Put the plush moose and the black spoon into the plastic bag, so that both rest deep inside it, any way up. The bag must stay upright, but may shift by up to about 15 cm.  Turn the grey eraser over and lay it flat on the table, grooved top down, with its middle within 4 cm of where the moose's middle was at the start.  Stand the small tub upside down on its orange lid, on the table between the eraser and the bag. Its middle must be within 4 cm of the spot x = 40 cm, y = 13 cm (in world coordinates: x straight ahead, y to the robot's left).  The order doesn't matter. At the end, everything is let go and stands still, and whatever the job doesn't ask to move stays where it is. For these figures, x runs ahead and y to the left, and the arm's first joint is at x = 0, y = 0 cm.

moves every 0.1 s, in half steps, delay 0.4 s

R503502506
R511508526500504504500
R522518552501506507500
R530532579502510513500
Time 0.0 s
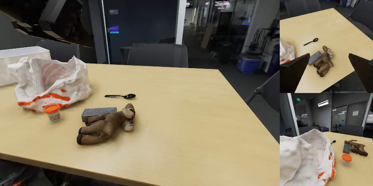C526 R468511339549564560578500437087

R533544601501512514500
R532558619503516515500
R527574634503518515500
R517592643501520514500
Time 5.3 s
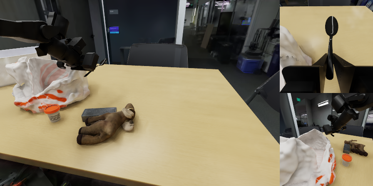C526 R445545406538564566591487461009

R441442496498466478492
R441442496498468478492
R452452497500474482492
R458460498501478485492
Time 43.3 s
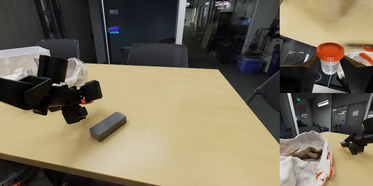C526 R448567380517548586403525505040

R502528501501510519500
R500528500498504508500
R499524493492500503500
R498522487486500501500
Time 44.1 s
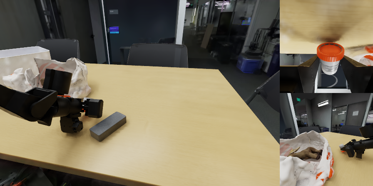C526 R448576379517553583402500519040

R495522475487502502500
R496518473489500503500
R496514482495500502500
R497510492
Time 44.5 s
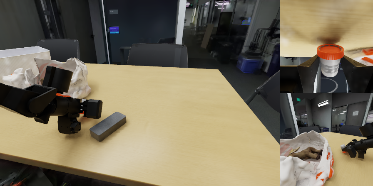C526 R448577376516558580402501519041

R497506496497500501526
R500502496497500501526
R501500498497500501515
hold
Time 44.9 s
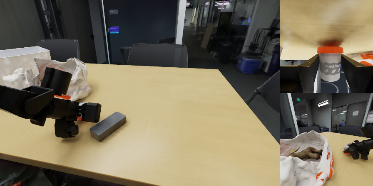C526 R447579373516562577402501520041

R498480487
R494464472
R492442455
R490428445
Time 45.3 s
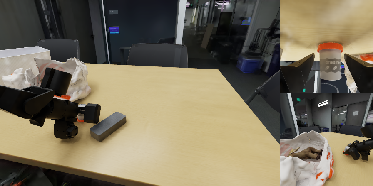C526 R447579372516563576402501520066

R491432452
R493446462
R495474479
R498490495
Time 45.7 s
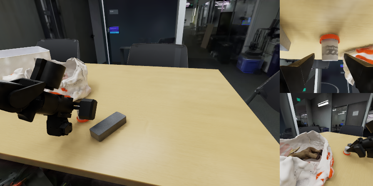C526 R446570366516563576402501520066

hold
hold
hold
hold
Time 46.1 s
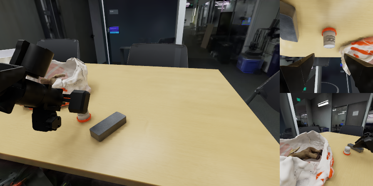C526 R444561360516563576402501520066

hold
hold
hold
hold
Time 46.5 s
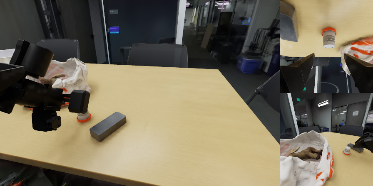C526 R444561360516563576402501520066

hold
hold
hold
hold
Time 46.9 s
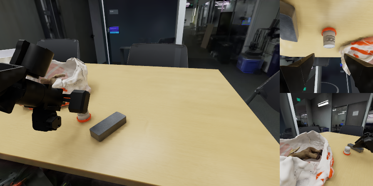C526 R444561360516563576402501520066

hold
hold
hold
hold
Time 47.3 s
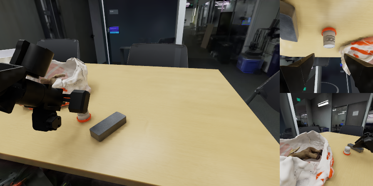C526 R444561360516563576402501520066

done
